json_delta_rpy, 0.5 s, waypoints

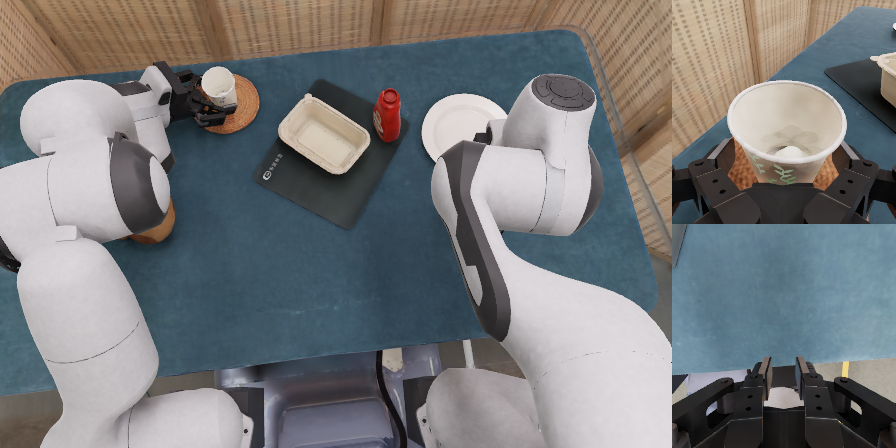R 296 -268 243, -18 1 -98, -3 -100 0, 22. L 698 217 42, 48 -72 -50, -83 -56 1, 85. Camera 51 -2 1077, 30 -2 -95, -5 -100 0

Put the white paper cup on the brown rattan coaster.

{"right": {"position": {"x": 0.1, "y": 0.0, "z": 0.0}, "grip": 0.27}, "left": {"position": {"x": -23.4, "y": 34.6, "z": 32.8}, "rotation": {"roll": 0.1, "pitch": 0.2, "yaw": 0.0}}}
